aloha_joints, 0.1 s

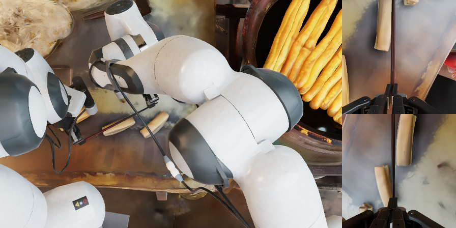R joints 44 38 -2 -102 3 119 -88, 400 122 62, -30 -21 -93, 74 57 -37, 3. L joints 34 5 -16 -163 -16 150 83, 261 301 59, -24 -26 -94, -74 -58 35, 7. Camera -21 -5 1228, 32 5 -95, 15 -99 0
[0.585, 0.089, -0.286, -2.853, -0.281, 2.613, 1.452, 0.08, 0.769, 0.670, -0.034, -1.788, 0.058, 2.074, -1.537, 0.04]

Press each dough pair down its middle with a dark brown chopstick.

[0.597, 0.157, -0.251, -2.813, -0.193, 2.633, 1.478, 0.01, 0.770, 0.671, -0.026, -1.821, 0.091, 2.135, -1.495, 0.00]
